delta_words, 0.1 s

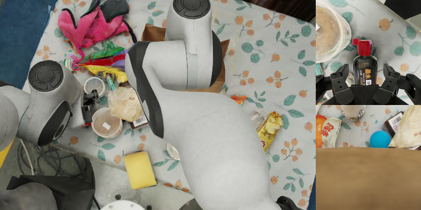R 55 995 272, -2 99 -13, -98 0 18, 33. L -223 1086 200, 0 100 -1, -97 0 -25, 66. Camera 1125, 0 98 19, 100 0 0

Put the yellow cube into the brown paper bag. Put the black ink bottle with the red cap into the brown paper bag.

R down 15 tipaway 0 close 28 L down 14 away 1 tipaway 0 close 4
